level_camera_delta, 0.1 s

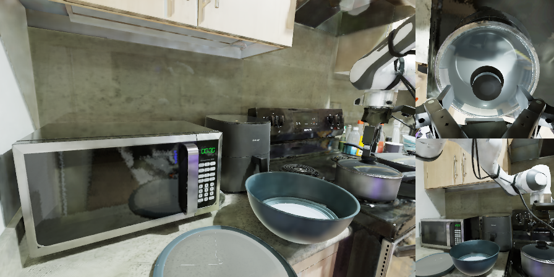R 584 174 700, -2 100 -1, 75 2 66, 88. Camera 375, 1 19 98, 100 -3 0

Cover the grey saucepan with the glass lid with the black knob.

R501444491501500499499
